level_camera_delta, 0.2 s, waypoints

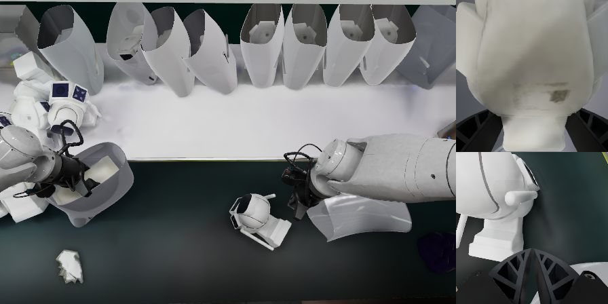R 188 744 177, -24 97 -7, 44 17 88, 3. L -363 723 242, 18 97 15, -69 2 72, 65. Camera 856, 1 91 41, 100 -1 0

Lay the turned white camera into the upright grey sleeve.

R500500500500500500499 L500500501502500501459
